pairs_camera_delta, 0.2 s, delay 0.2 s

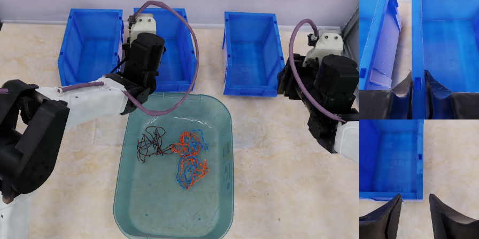R 270 -109 735, -3 -63 77, 100 4 8, 40. L -108 -168 814, -14 -63 76, 99 -5 14, 11. Camera 725, 3 -49 -87

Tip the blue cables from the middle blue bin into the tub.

R: position x=+0 y=+0 z=+0 grip=+1 | L: position x=+27 y=+3 z=+16 rotation rx=-0.2 ry=+9.3 rz=+5.0 grip=-11
